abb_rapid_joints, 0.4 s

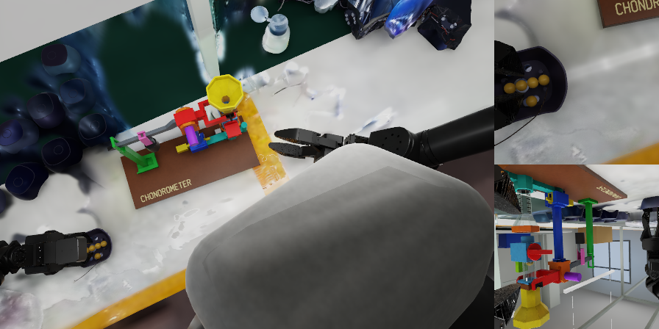R joints -62 -59 130 -104 37 11 -60, 323 -89 141, 50 86 8, -1 -8 100, 84. L joints -56 94 -98 -109 -1 0 -45, 240 424 27, -5 -20 -98, -97 23 0, 20. Camera 145 34 873, 19 -7 -98, -34 -94 0
T_ROB_R: MoveAbsJ [-61.9,-58.6,130.4,-103.7,37.0,11.0,-59.8], vmax, fine, tool0;
T_ROB_R: g_MoveTo 83.9;
T_ROB_L: MoveAbsJ [-56.3,93.6,-98.2,-108.9,-1.4,-0.4,-44.9], vmax, fine, tool0;
T_ROB_L: g_MoveTo 20.4;

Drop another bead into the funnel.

T_ROB_R: g_MoveTo 83.5;
T_ROB_L: MoveAbsJ [-55.9,92.8,-98.7,-108.2,-1.6,-0.3,-44.2], vmax, fine, tool0;
T_ROB_L: g_MoveTo 20.6;
